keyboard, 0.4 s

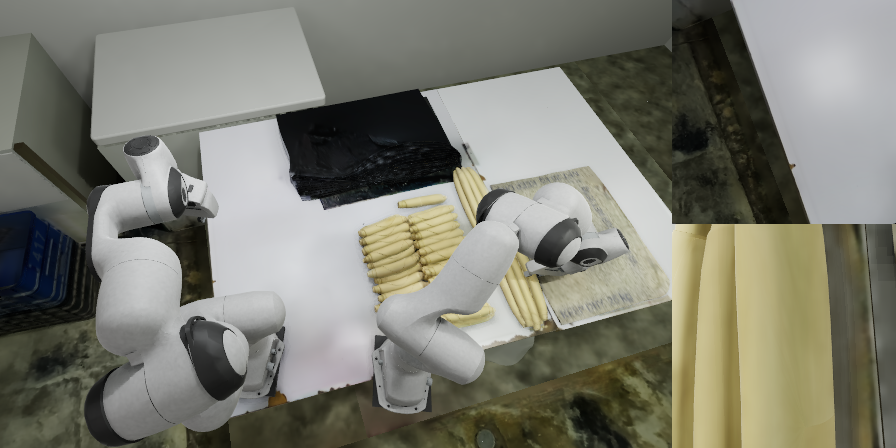R 692 1168 422, -52 85 -7, 84 52 14, 36. L -390 872 472, -3 100 -4, 99 3 -10, 78. Camera 1209, 2 89 46, 100 -2 0

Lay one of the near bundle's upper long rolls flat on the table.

R> a21 r58 w5
